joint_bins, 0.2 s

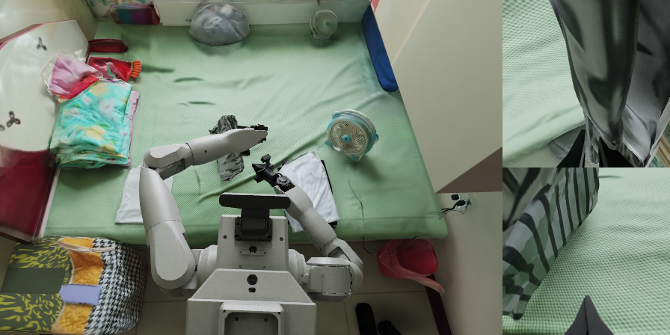R joints -10 -28 36 101 -45 -25 1, 584 11 123, 65 67 -36, 60 -74 -29, 0. L joints 79 25 -97 -84 -49 -21 92, 699 92 232, 47 49 -74, -21 87 44, 10. Camera -122 6 1468, 46 1 -89, 5 -100 1

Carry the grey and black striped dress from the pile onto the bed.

128 128 128 128 128 128 128 0 128 129 128 128 128 128 128 0
